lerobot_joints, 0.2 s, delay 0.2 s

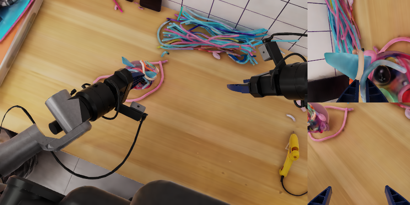R joints -84 -51 89 -57 39 -59 57, 478 -96 204, 1 60 -80, 62 -63 -47, 62. L joints 1 46 -22 -114 -154 -27 -19, 424 184 129, 74 -39 -55, -55 11 -83, 7. Camera 122 25 1164, 23 9 -97, 36 -93 0
{"right_j1.pos": -84.0, "right_j2.pos": -51.3, "right_j3.pos": 88.9, "right_j4.pos": -57.4, "right_j5.pos": 39.5, "right_j6.pos": -59.0, "right_j7.pos": 57.3, "right_grip.pos": 61, "left_j1.pos": 1.2, "left_j2.pos": 46.2, "left_j3.pos": -22.3, "left_j4.pos": -113.8, "left_j5.pos": -154.4, "left_j6.pos": -27.1, "left_j7.pos": -19.3, "left_grip.pos": 7}

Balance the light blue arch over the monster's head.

{"right_j1.pos": -84.0, "right_j2.pos": -51.3, "right_j3.pos": 88.9, "right_j4.pos": -57.4, "right_j5.pos": 39.5, "right_j6.pos": -59.0, "right_j7.pos": 57.2, "right_grip.pos": 62, "left_j1.pos": 2.4, "left_j2.pos": 46.9, "left_j3.pos": -21.7, "left_j4.pos": -115.2, "left_j5.pos": -154.0, "left_j6.pos": -26.9, "left_j7.pos": -19.7, "left_grip.pos": 21}
